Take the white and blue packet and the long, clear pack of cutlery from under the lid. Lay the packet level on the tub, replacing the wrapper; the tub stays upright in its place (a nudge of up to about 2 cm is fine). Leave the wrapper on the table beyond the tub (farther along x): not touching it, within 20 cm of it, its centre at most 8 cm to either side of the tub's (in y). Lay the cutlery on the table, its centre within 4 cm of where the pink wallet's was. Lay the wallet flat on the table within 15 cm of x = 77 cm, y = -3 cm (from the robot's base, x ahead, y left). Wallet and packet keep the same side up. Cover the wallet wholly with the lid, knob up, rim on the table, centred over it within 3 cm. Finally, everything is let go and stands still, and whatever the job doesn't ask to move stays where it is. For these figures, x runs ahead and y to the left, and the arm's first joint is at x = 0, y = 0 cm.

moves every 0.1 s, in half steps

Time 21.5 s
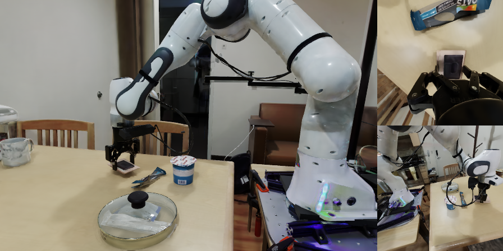C513 R437596463498600501437499423077e529461430

R497472470499500494490
R502484478497500494490
R508494487497500494490
R509498493497500494490
R509500495497500494490
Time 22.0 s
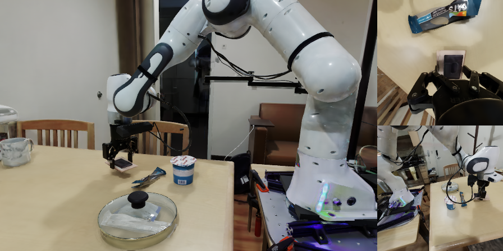C513 R437593460498600501437500423077e529459428

R509498495499500494490
R504496496
R500496498
R496496498
R494498499
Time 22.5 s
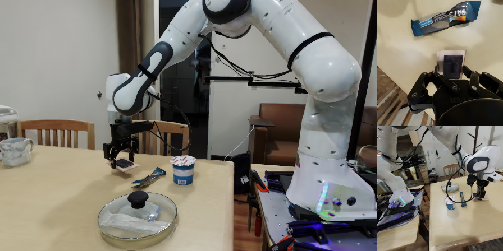C513 R438593459501600500437501422077e529459428

R494500501
R496502502
R498504502
R498504502
R498504502
R498504502
R488502483
R478498465
R465496440
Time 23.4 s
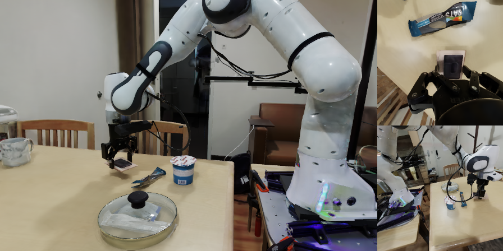C513 R436592456500600500437501423077e529459427

R456496423
R456498423
R454500422
R454504426
R454506428
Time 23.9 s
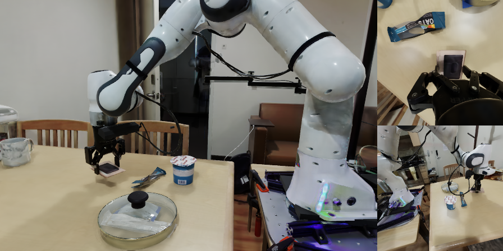C513 R428591441501600501437501422077e525459421

R452508426
R450510424
R459510439
R462514447
R465516454
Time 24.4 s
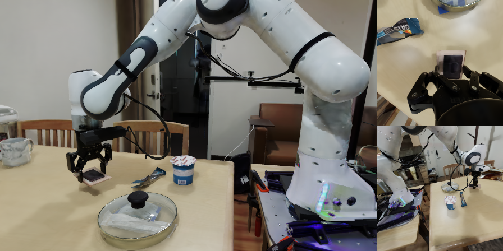C513 R421591427501600501437501422077e521462415

R468528462
R473536469
R478538477
R483540490
R488536499
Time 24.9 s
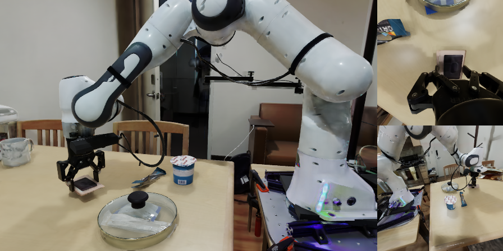C513 R417595420501600500437501423077e518467413

R489532505
R491530507
R489528507
R489528507
R489528507
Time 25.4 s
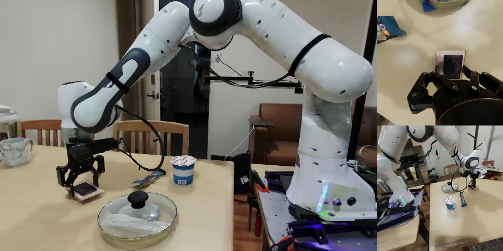C513 R417599420502600499437501423077e516469413

R491524507
R491518507
R491512509
R491510509
R491508509
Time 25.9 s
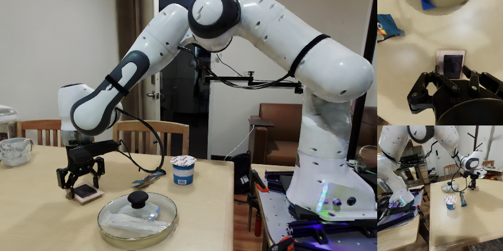C513 R417601420502600499437501423077e516471413

R491510507
R492508503
R494506501
R498502502
hold
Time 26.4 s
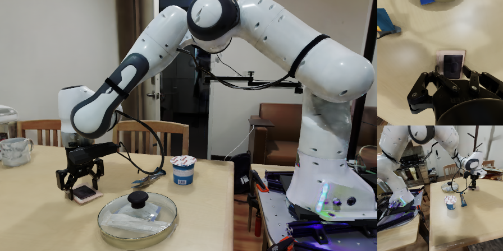C513 R416602420501600500437501423077e515472413

hold
hold
hold
hold
R502498500498500500514
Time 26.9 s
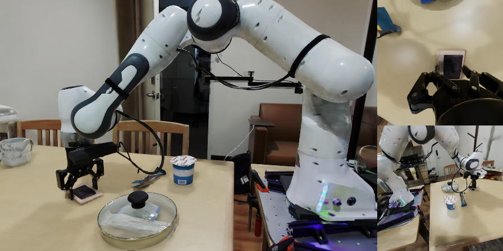C513 R416602421500600501437501423077e515472413

R502498500498500500505
R504474498498500500505
R508452497
R526430485
R545414475
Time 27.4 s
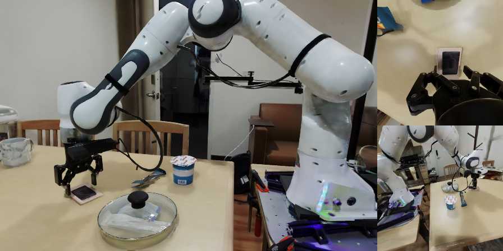C513 R415597421499600502437500422081e517468412

R580404453
R608400438
R629398428496502496500
R609424446
R611426446
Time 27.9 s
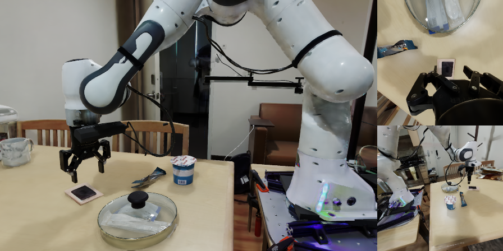C513 R426582412500600503437502422081e526452408

R607436448
R607442444494502499500
R599448447
R601454447
R601458445
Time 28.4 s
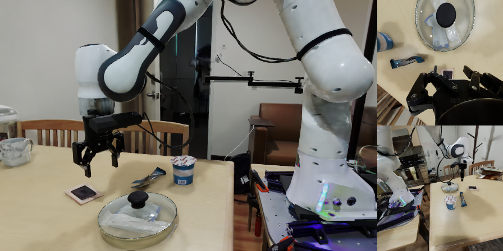C513 R440574404500600502437502422081e537440404

R590466452
R592472450
R594478448
R588482452
R586488451
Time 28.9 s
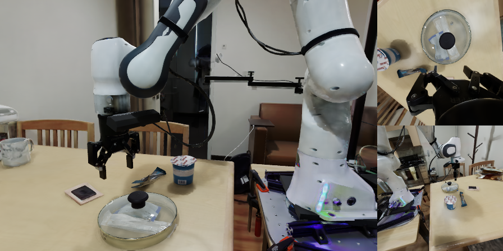C513 R454572396501600501437502422081e545433400

R580490455
R573494458
R563494461
R550492469
R541494474
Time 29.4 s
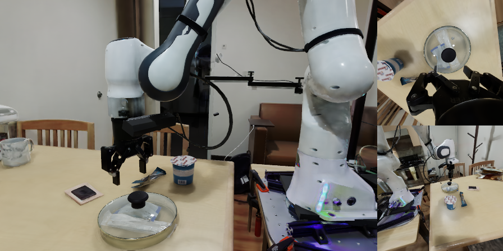C513 R463573390501600501437501422081e551430397

R533498478
R531500479
R527500479
R526500481
R524500481
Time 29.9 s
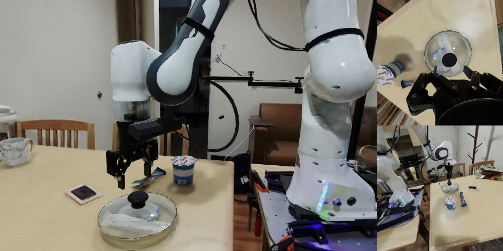C513 R467575388501600501437501422081e552429396

R524500481
R520496484
R516492486
R511490489
R511488491
R511488491
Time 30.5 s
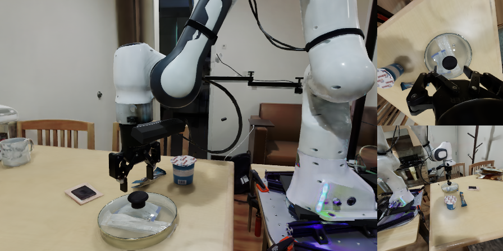C513 R469576387500600501437501422081e552429396

R509490491
R507492493
R504496496
hold
hold
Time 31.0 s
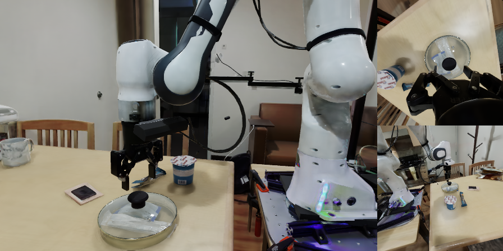C513 R470574386500600500436500423081e554428395

hold
hold
hold
hold
hold
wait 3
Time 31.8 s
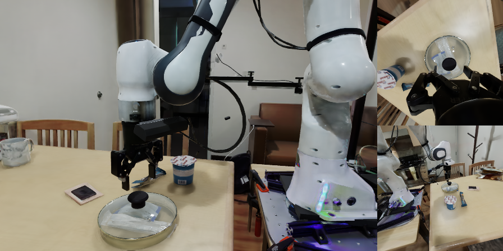C513 R470574386500600500437500423081e554428395

R496522500
R494536499
R494542499
R494546501
R492542503
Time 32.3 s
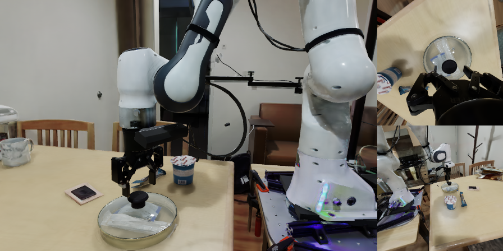C513 R470579385500600499437499423081e550430396

R491536505
R489532505
R489528505
R490522503
R490522503
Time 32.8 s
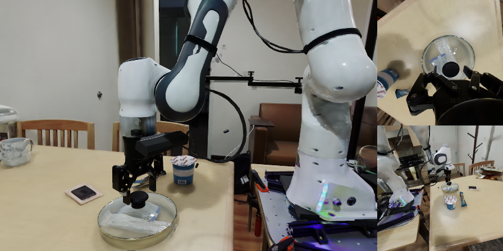C513 R470584385500600498437499422081e547432397

R490522503
R489520505
R489516505
R489510505
R491508505
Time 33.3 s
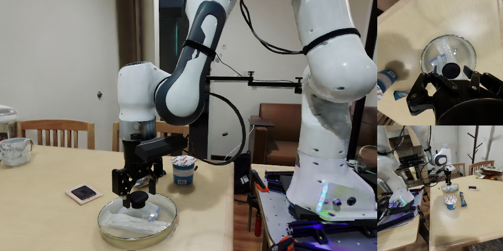C513 R470586385500600498437499422081e545433397

R491506505
R494506503
R496504502
hold
hold
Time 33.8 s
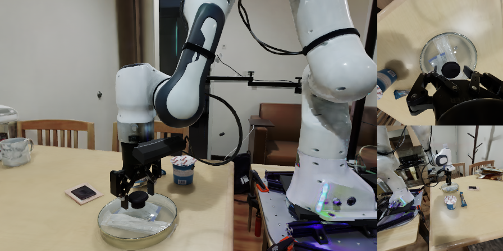C513 R469587385500600500437500423081e544434397

hold
hold
hold
R502498500500500498460
R502498500500500498460
R502498500500500498460
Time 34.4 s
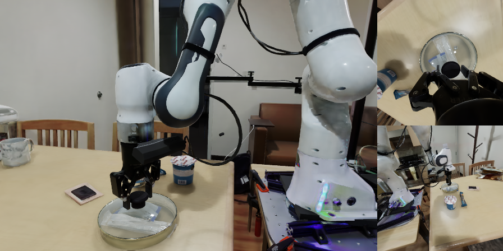C513 R469587386500600500437500423064e543434397

R502498500500500498460
R502498500500500498460
R502498500500500498460
R504478500500500498460
R502456500500500498460
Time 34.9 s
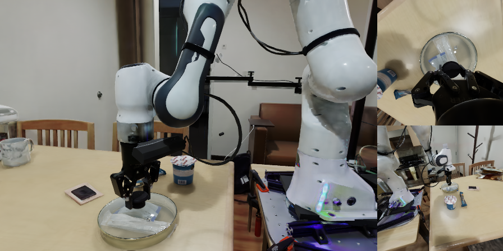C513 R469586386500600500437500423055e544434397

R500436502
R496418504
R489410509
R482412516
R488432515
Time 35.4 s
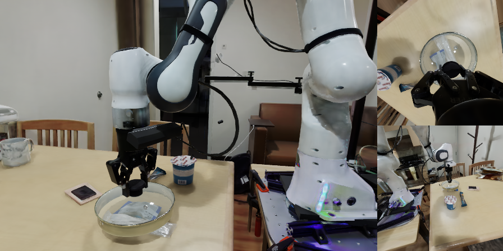C513 R467577387501600501436502423055e549431396

R495452509
R500468502
R502476498
R502478498
R502478498
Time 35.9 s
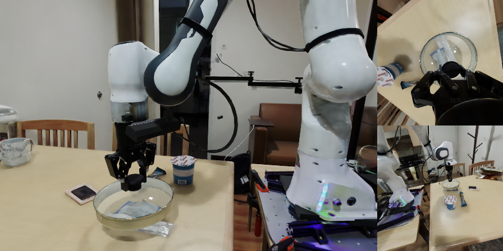C513 R466575387501600501436502423055e551430396

R502480500
R502482502
R504490502
R504496500
R506502501
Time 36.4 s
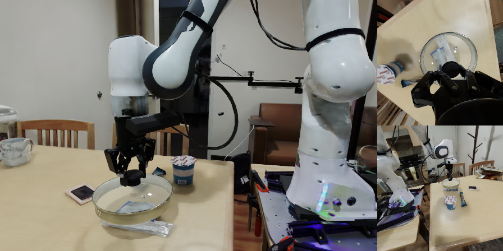C513 R466572388501600500437501423055e553428396

R504504498
R502504500
hold
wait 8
R479496512
R459492524
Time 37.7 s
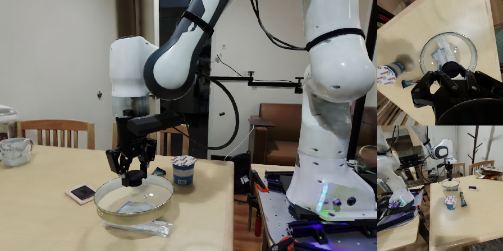C513 R466572388501600500436501423055e553429396

R435492539
R420496549
R419504553
R415512555
R413518557501498494490
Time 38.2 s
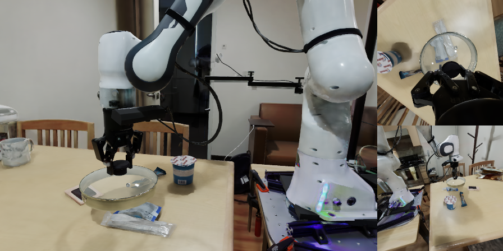C513 R453568396498600500436498424055e548431399

R411520556501498494490
R411520558501496494490
R411522560503496492490
R410522562503496492490
R408522564505496493490
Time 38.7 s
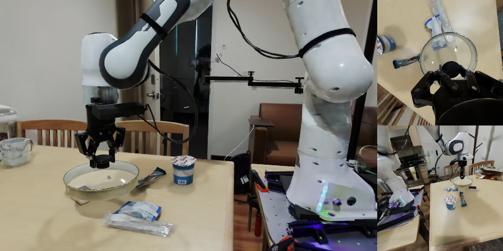C513 R438568406497600498436497423055e539438404

R408524564505496493490
R415524561505498493490
R421530559505498493490
R425532558505498493490
R434546553505496493490
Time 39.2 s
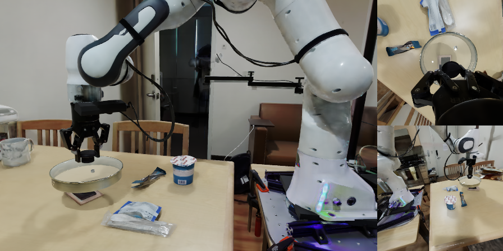C513 R424568415497600498436497424055e531446407

R440556548505496493490
R455572539505496493490
R470580531505498493490
R481576524505498493490
R490570519507498493490
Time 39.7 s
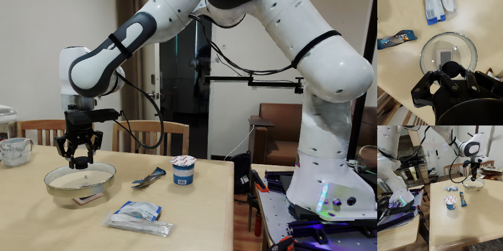C513 R417576419498600497436497424055e524455410

R492560515507496495490
R494552513507496495490
R494548513506496497490
R494546513508498497490
R496542514508498497490
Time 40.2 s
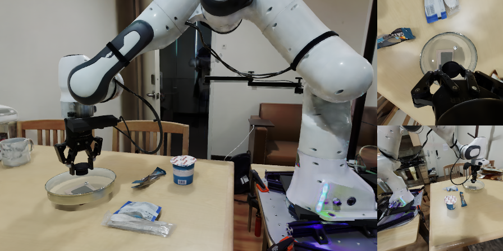C513 R417581419500600497436497423055e522458411

R495542511508498497490
R495544511508498499490
R495542511508498499490
R495538511508498499490
R497534512508498499490
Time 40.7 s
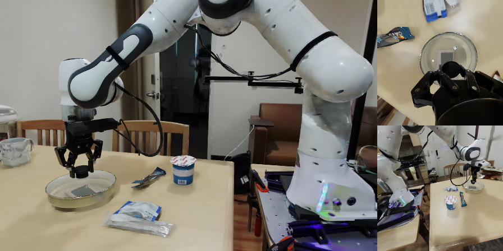C513 R417583419500600496436497424055e521460411

R497530512508496499490
R497528512508496499490
R497528512508496497490
R497526510508498499490
R495520506
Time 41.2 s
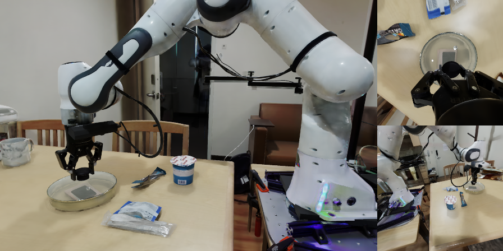C513 R417586420500600499437500422055e520461411

R496510502
hold
hold
R504500500
R504500500
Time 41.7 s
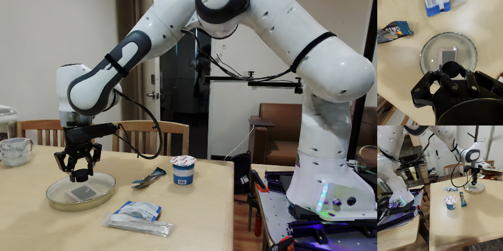C513 R416587421500600501437500422055e519462410

R504500500
R504500500
R504500500
R504500500
R504500500
R504500500
R504500500498500498516
R504498500498500498516
